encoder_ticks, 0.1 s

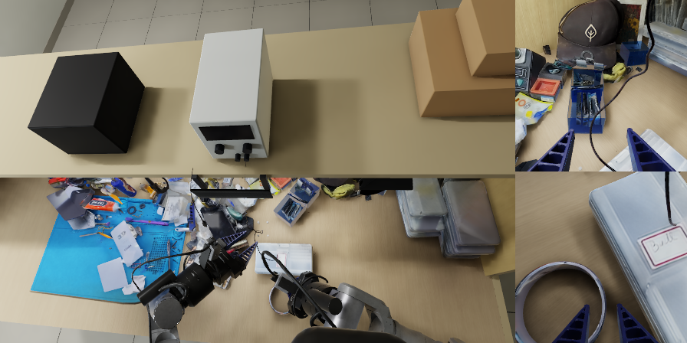R joints -21 -19 55 -121 -19 75 -89, 238 95 46, 24 57 -79, 92 -39 0, 25. L joints 18 21 21 -127 87 59 142, 347 200 196, 72 -64 -28, -64 -76 12, 46. Camera 164 13 1068, 40 18 -90, 7 -98 -17
1804,1834,2671,669,1829,2906,1040,25,2254,2282,2285,599,3042,2720,3660,46

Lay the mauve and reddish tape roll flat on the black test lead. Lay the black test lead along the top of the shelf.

1806,1834,2679,696,1835,2880,1038,24,2237,2284,2249,618,3031,2689,3681,40
